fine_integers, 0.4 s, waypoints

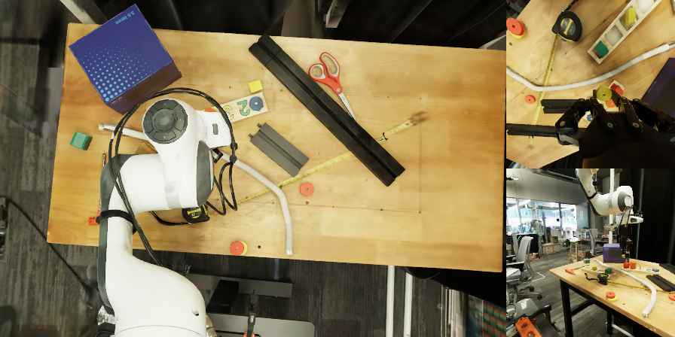R 653 84 112, 3 -2 -100, 55 84 0, 36. Camera 547 -51 1023, 6 1 -100, 12 -99 0
65265,8438,11237,8849,29765,-101,3553

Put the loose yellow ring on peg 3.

73840,4932,7899,14607,27802,77,0
